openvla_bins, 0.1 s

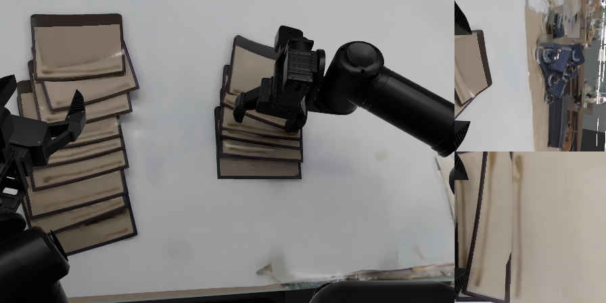R 74 -54 927, -20 39 90, 97 19 14, 94. L -284 -112 688, 12 -80 58, 97 22 10, 94. Camera 863, 19 -29 -94

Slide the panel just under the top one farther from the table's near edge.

128 129 127 128 128 127 255 128 128 128 128 128 128 255
